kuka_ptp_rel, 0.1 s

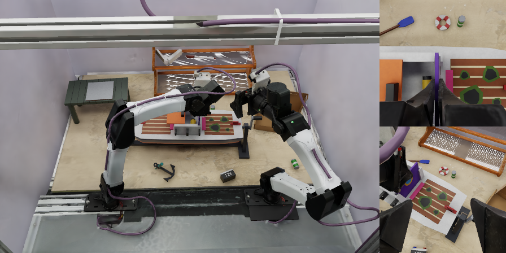R joints 24 36 57 -33 -5 0, 221 -190 327, 85 47 -24, 48 -88 -1, 87. L joints -63 106 100 -51 -44 -47, 292 -41 211, 79 -3 -61, -4 -100 -1, 5. Camera -638 29 1172, 66 -2 -75, -4 -100 0

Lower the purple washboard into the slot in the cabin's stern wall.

L: PTP_REL {A1 0.01, A2 -0.02, A3 -0.25, A4 0.24, A5 0.00, A6 0.02}
L: GRIP(0.0)
